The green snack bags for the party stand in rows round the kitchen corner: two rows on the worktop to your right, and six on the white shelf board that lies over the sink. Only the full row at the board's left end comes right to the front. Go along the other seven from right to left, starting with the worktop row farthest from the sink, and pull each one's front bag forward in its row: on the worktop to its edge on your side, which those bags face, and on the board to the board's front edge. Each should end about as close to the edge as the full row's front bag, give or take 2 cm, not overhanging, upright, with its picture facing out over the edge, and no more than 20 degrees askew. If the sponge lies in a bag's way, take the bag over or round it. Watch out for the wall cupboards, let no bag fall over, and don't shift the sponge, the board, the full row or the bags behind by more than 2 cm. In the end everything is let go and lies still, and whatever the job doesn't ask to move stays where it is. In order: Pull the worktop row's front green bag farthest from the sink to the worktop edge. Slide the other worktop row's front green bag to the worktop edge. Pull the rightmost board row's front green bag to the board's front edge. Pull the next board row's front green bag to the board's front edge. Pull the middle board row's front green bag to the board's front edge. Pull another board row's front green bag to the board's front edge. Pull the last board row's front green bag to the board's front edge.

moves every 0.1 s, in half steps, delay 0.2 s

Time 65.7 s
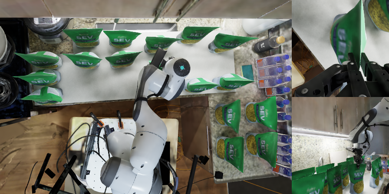C580 R579815292505599511545488588015e524714183

R500468494
R501468496
R503468500
R503468500
R503468500
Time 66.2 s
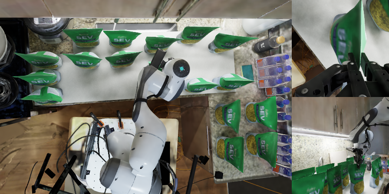C580 R579815291505599511545488589015e524715182

R506468503
R506474506
R507482507
R507494504
R506502503
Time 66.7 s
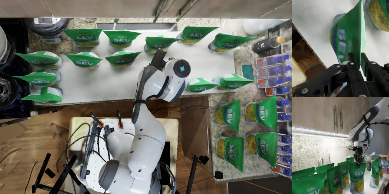C580 R578811291505599511545488589015e523715180

R504506501
R503506503
R501506504
R500506503
R500504503
